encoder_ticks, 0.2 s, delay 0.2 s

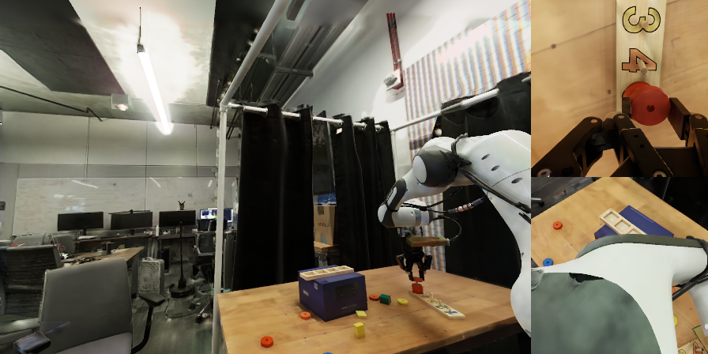R joints -28 29 -11 -94 5 124 -14, 539 -419 75, -1 -1 -100, 45 89 -2, 36. Camera -67 520 395, 90 -41 14, -41 -91 -4
1728,2379,1921,976,2107,3457,1885,36

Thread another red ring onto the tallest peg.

1723,2378,1922,990,2118,3438,1867,0
